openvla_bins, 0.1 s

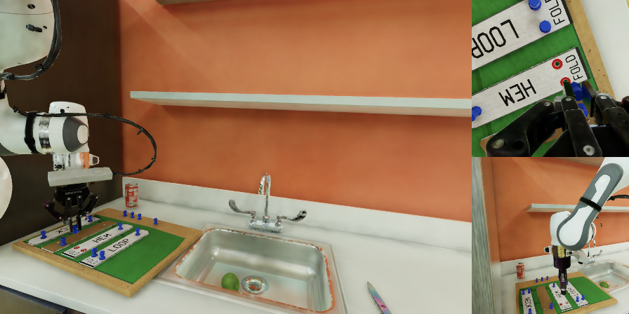R -462 200 660, -3 99 12, -69 7 -72, 12. Camera 532, 5 -99 -16

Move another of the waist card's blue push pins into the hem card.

131 130 127 128 128 128 1
